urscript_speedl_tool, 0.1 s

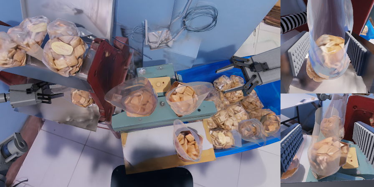R 269 589 272, -94 24 -23, -27 -14 95, 64. L -377 856 350, 91 31 29, 34 -14 -93, 45. Camera 896, 0 93 36, 100 0 0

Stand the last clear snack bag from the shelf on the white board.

speedl(in_tool([0.000, 0.000, 0.000, 0.00, 0.00, 0.00]), a=5) # right
rq_move(48) # right
speedl(in_tool([-0.003, -0.012, 0.057, 0.04, 0.05, -0.01]), a=5) # left
rq_move(104) # left
